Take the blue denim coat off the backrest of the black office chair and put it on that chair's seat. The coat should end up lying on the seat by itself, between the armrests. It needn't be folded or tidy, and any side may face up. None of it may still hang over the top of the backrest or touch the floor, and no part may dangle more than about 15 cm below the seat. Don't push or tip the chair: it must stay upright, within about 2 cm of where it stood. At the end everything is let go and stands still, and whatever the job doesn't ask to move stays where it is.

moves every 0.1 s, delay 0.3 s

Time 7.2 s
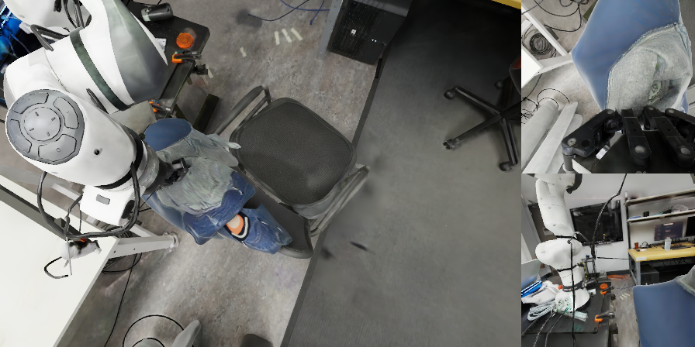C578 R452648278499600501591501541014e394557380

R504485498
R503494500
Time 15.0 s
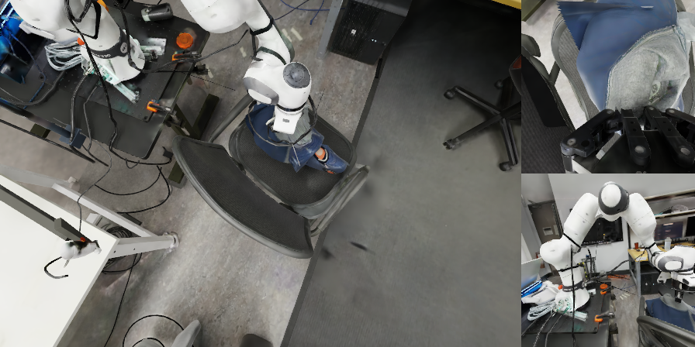C578 R521741345498600499585502553015e446594379

R487524508504498501490
R489516510504498501490
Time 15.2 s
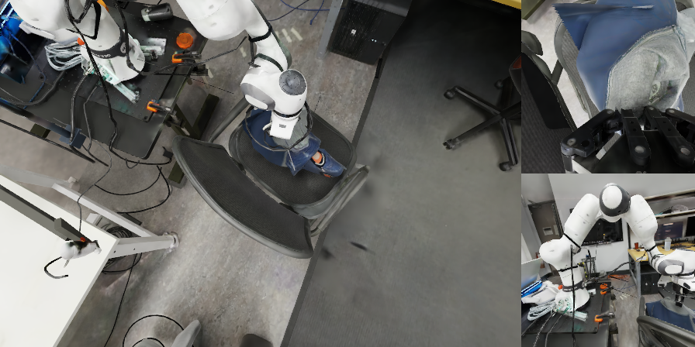C578 R519744342498600499585502553014e447596378

R491511511504497502490
R491510511504497502490
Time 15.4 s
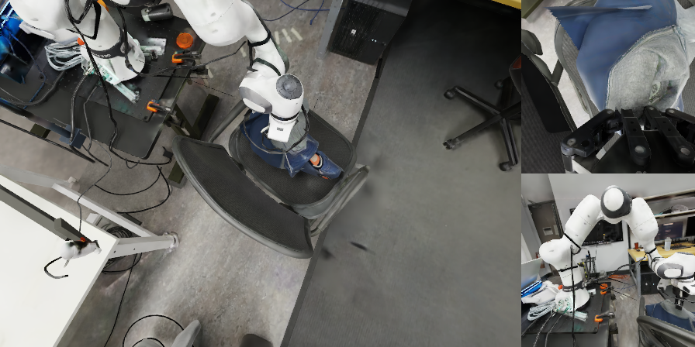C578 R518747341498600499585502553014e447597377

R491510511504497502490
R491510511504498502490
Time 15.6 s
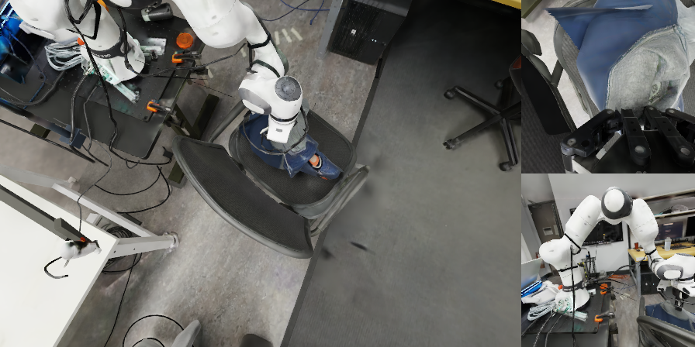C578 R517749341498600499585502552014e448598377

R491510510504498502490
R491508509503498502490
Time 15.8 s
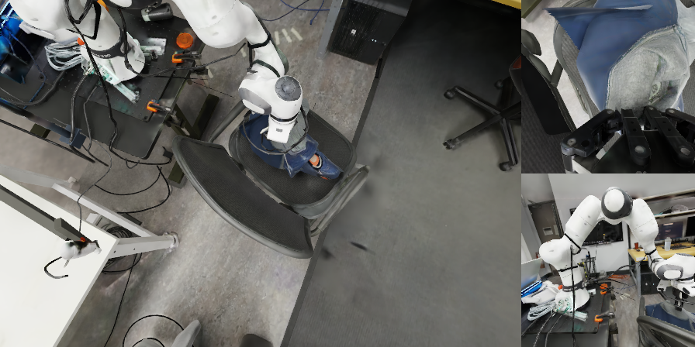C578 R518749341498600499585502553014e448598377

R492506506502498502490
R493504506
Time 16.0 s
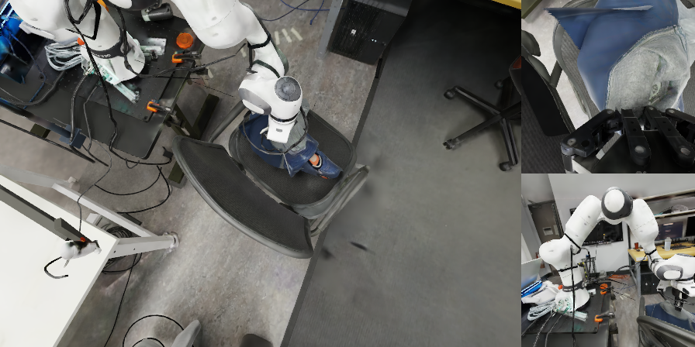C578 R517750342498600500585502553014e448599376

R494503505
R494503505
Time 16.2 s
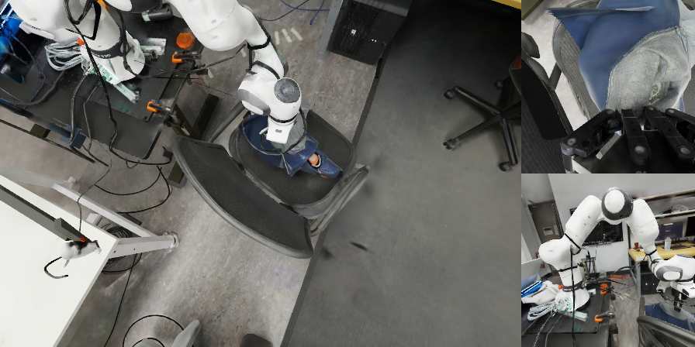C578 R517750343498600501584501554014e448599376

R495502504
R495501503
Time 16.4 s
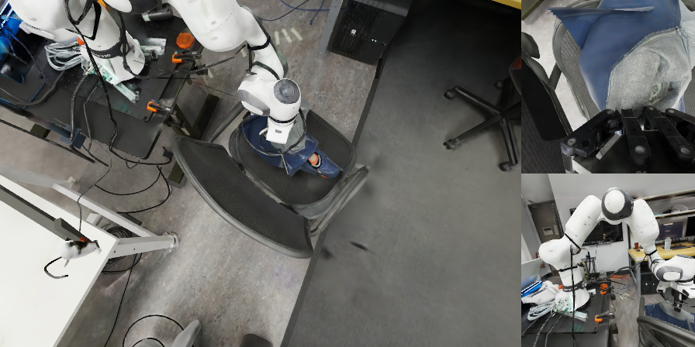C578 R517751343498600501584501554014e448599375

R495501502
R495500502
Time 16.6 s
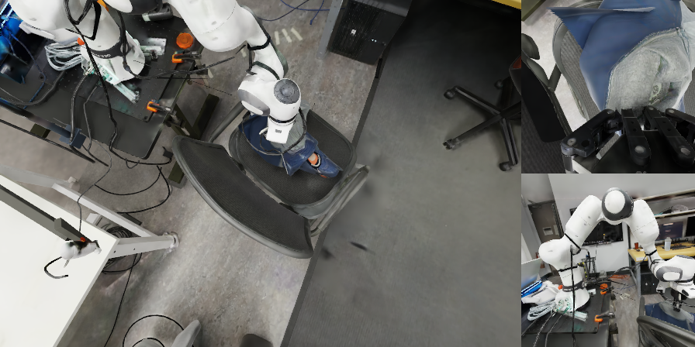C578 R516751343498600502584501554014e448599375

R496500501
R498498499
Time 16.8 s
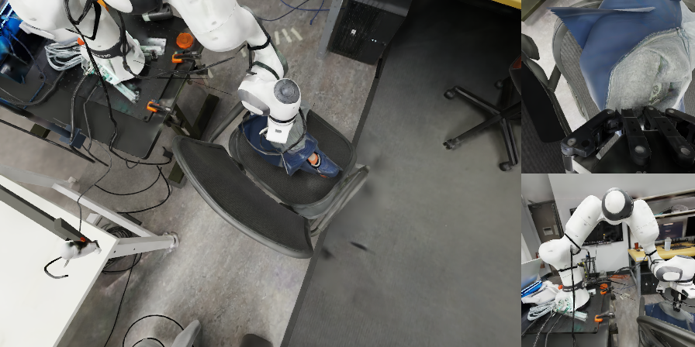C578 R516751344498600502584501554014e448599375

R498497497499500500540
R499496497499500500540
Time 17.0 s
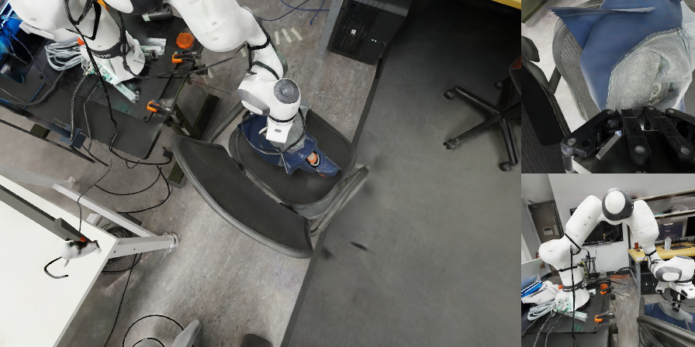C578 R516752345497600503584501555014e448600375

R499496496499500500540
R500496496499501500537
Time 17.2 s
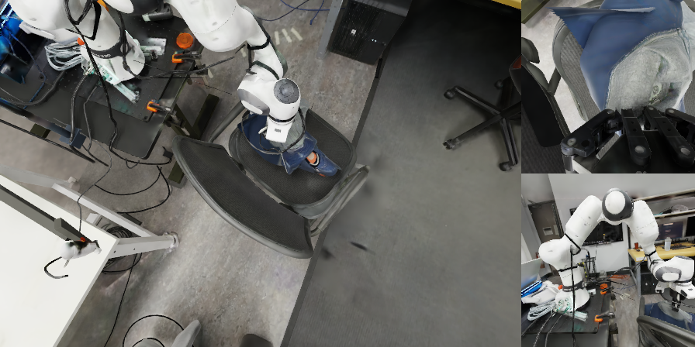C578 R516752345497600503584501555014e448600375

R500498496499502500529
R499500496499502500520
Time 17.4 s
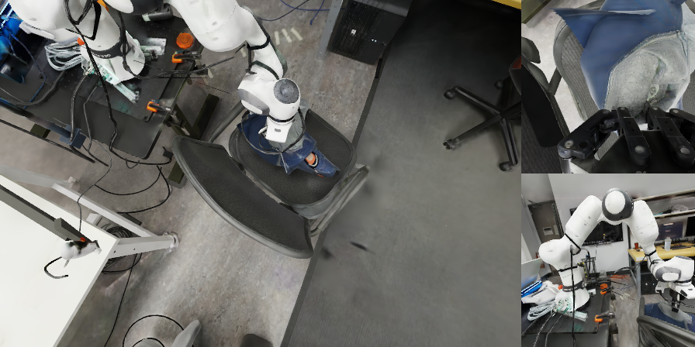C578 R515752345496600503583501556027e448599375

R499502496499502500511
R500502497
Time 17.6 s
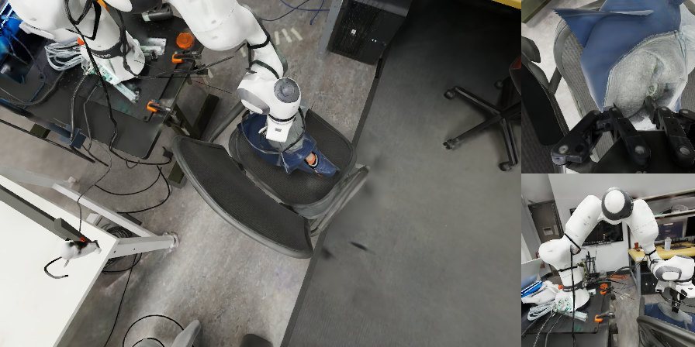C578 R515751345497600503583501556044e448599376

R501502498
R502502499
